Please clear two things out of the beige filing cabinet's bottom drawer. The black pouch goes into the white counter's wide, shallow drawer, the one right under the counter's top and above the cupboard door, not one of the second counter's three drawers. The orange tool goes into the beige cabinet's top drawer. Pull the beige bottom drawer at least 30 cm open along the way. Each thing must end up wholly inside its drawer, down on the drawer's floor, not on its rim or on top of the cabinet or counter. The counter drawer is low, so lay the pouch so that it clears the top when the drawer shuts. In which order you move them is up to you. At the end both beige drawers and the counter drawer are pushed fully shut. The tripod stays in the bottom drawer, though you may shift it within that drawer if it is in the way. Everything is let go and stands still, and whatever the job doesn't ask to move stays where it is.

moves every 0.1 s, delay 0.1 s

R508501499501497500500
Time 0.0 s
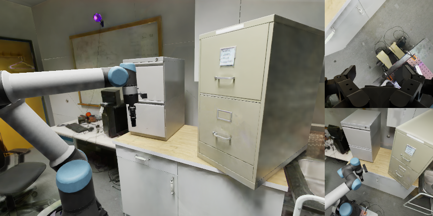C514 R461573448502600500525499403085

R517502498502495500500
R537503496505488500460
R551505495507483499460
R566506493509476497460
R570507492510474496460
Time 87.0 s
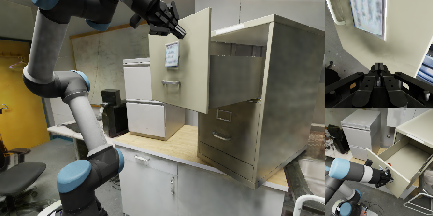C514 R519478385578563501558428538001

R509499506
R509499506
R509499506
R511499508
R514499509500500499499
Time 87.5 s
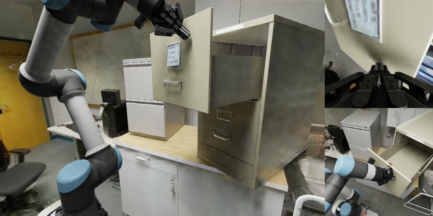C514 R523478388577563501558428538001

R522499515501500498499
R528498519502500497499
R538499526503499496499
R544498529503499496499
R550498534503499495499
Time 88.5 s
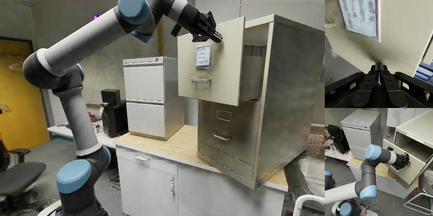C514 R559478411584554505550420532001

R554497537503500494499
R552497536503500495499
R545497531503499495499
R540497527503499496499
R530498521502500497499
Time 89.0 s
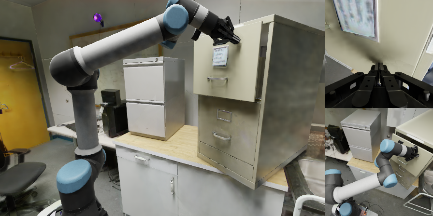C514 R583478427588548508544415528001

R524498518
R515498512
R511498509
R507498506
R505498505
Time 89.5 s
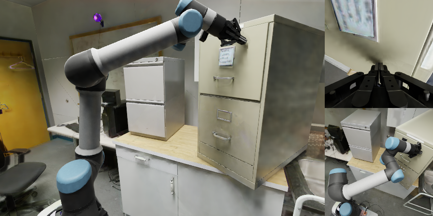C514 R590478432588546508543414527001

R503498503
R501499502
R500499502
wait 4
R493498498
R487496495
R471496487500499499540
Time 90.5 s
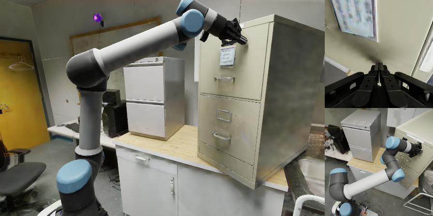C514 R590477432588546508543414527001

R460496481500500499540
R446502472500500499540
R442506468500500500540
R445511466500500500540
R451511469500500500540
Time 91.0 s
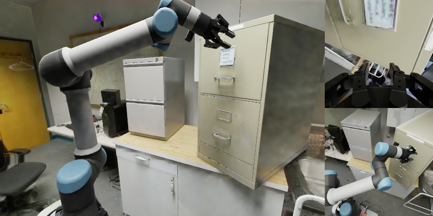C514 R570478422589546509542413527045

R465509477500501500534
R474506484500500500522
R488502492500500500510
R494502496
R499501498
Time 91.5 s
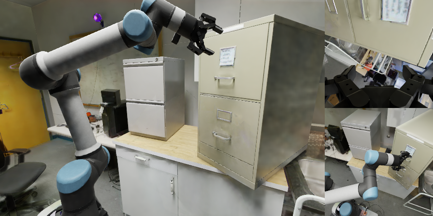C514 R558481414589545509542413527085

R499501498
R499500498
hold
hold
hold
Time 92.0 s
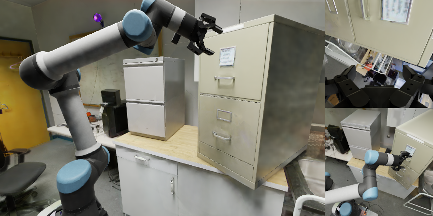C514 R558481414589545509542413527085

hold
hold
hold
hold
hold
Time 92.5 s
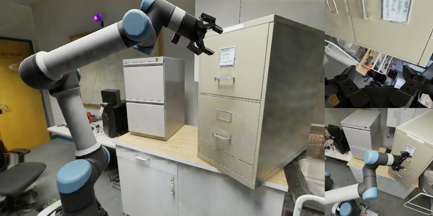C514 R557481414589546509542413527085

hold
hold
hold
hold
hold
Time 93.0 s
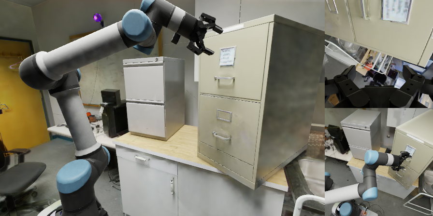C514 R557481414589546509542413527085

done
